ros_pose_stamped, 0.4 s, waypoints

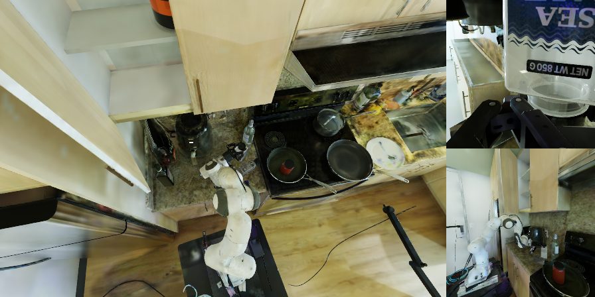R 638 -313 155, 30 -95 5, 95 30 0, 55. Camera 54 12 1446, 42 -13 -90, -31 -95 0
pose: {position: {x: 0.6379, y: -0.3128, z: 0.1553}, orientation: {x: 0.405, y: 0.557, z: -0.429, w: 0.585}}
gripper: {position: 0.0545}

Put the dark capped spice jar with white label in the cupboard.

pose: {position: {x: 0.5925, y: -0.2477, z: 0.3127}, orientation: {x: 0.376, y: 0.571, z: -0.402, w: 0.609}}
gripper: {position: 0.0143}
